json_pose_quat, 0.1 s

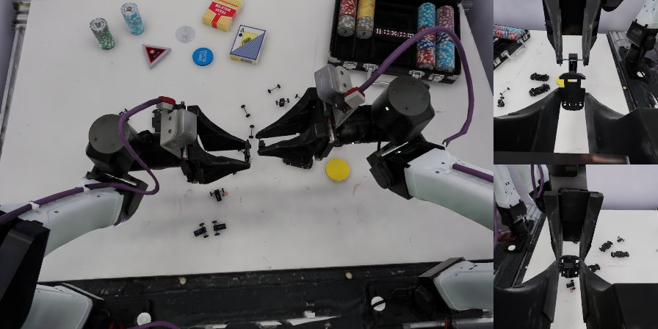R 242 -19 234, -4 100 7, 100 4 0, 28. L 241 19 194, -1 -100 6, -100 1 3, 28. Camera -24 28 803, 37 -2 -93, -7 -100 0
{"right": {"position": [0.242, -0.019, 0.234], "rotation": [0.527, -0.475, -0.491, -0.506], "gripper": 0.028}, "left": {"position": [0.241, 0.019, 0.194], "rotation": [0.525, 0.490, -0.478, 0.506], "gripper": 0.028}}

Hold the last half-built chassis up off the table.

{"right": {"position": [0.245, -0.016, 0.233], "rotation": [0.524, -0.479, -0.487, -0.508], "gripper": 0.000}, "left": {"position": [0.244, 0.019, 0.210], "rotation": [0.523, 0.473, -0.467, 0.533], "gripper": 0.000}}
